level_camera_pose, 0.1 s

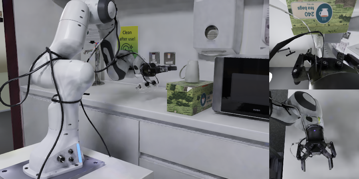R 190 135 1353, 78 -10 -62, 62 -1 79, 88. Camera 321, 0 18 98, 100 0 0
R548534588578490438562499579088

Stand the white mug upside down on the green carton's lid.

R546532588578489438562500578087
